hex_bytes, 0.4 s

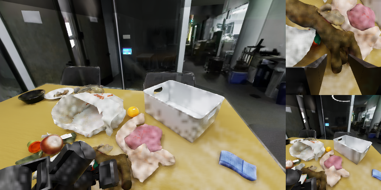R -149 412 222, 27 76 59, 94 -35 3, 45. Camera 480, -1 46 89, 100 3 0

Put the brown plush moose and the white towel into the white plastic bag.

79E8088DF80080080068F
